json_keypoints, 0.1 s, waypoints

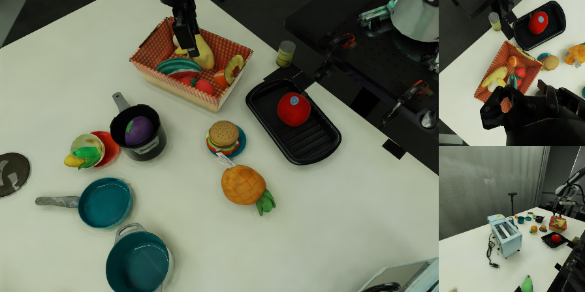R 505 -278 186, -12 17 -98, 65 76 5, 67. Camera 791 121 650, -30 -34 -89, -74 67 0
{"arm": {"points": [518.8, -299.0, 303.3, 476.3, -311.7, 183.6, 533.1, -245.3, 188.3]}}

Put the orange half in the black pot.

{"arm": {"points": [506.9, -294.2, 297.1, 453.8, -303.2, 181.5, 518.2, -245.3, 179.9]}}
